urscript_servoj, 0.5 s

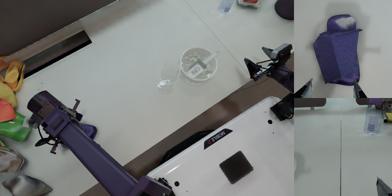R joints 4 1 1 -12 2 3, 238 -291 113, 97 4 -25, 3 -100 -5, 92. L joints 21 96 86 -60 -10 -16, 350 467 146, 21 28 -94, 64 -77 -9, 44. Camera 135 279 799, 24 -15 -96, -51 -86 0
servoj([0.0672, 0.0186, 0.0116, -0.2171, 0.0313, 0.0464]) # right
rq_move(1) # right
servoj([0.3613, 1.6818, 1.5080, -1.0478, -0.1832, -0.2819]) # left
rq_move(134) # left

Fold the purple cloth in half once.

servoj([0.4392, 1.6309, 1.4968, -1.0684, -0.0677, -0.2191]) # left
rq_move(130) # left
